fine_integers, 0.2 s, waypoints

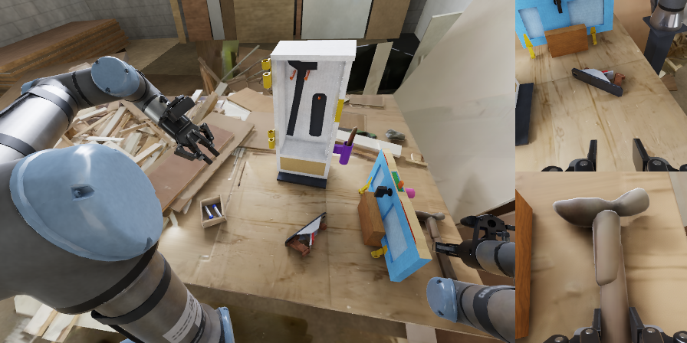R 418 -449 21, 46 6 -89, -7 -99 -10, 28. L 499 267 302, -22 -68 -70, -95 30 0, 35. Camera 73 6 734, 65 19 -74, 17 -98 -10
41763,-44881,2072,-29694,1433,-7135,2812,49882,26697,30211,14410,-19660,5960,3502

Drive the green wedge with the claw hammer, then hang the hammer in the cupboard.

41745,-44901,2326,-29690,1400,-7136,4,49872,26690,30207,14427,-19649,5977,3538
